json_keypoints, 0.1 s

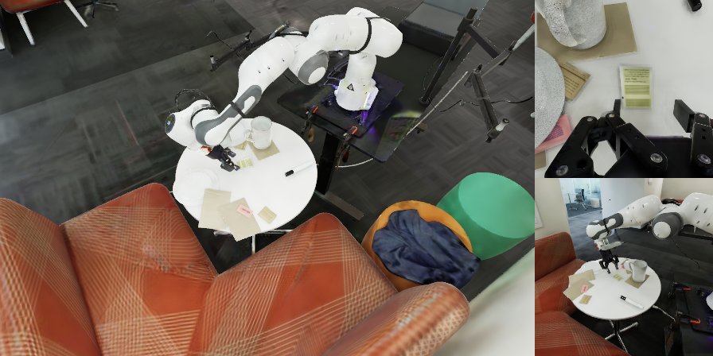R 597 -192 41, -47 33 -82, 55 83 1, 66. Camera 1084 396 1027, -43 -36 -83, -64 77 -1
{"arm": {"points": [653.5, -231.3, 139.1, 572.8, -227.9, 40.5, 620.3, -156.6, 41.3]}}

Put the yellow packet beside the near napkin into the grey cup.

{"arm": {"points": [650.5, -232.3, 140.1, 569.7, -229.1, 41.7, 616.9, -157.8, 42.4]}}
